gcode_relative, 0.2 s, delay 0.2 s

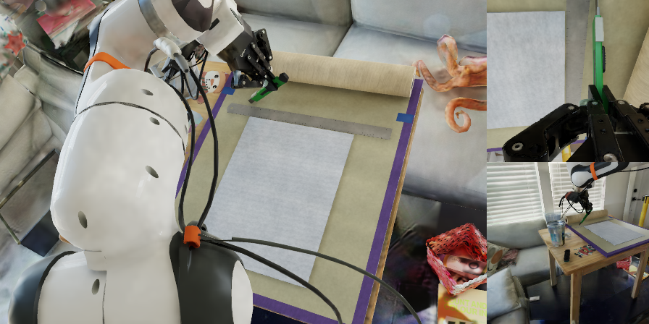R 713 -15 99, 1 -38 -93, 97 -22 10, 8. Camera 151 -179 724, 51 26 -82, 13 -97 -22

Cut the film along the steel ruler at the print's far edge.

G91 G1 X-0.7 Y-5.9 Z-0.8 A0.2 B0.3 C0.2 S0.4
